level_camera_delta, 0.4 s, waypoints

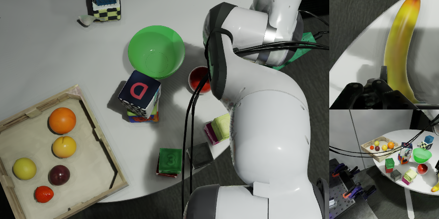R 219 984 413, -1 100 -3, -85 -2 -52, 66. Camera 1070, 0 96 27, 100 0 0

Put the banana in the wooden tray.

R507518515503499499501
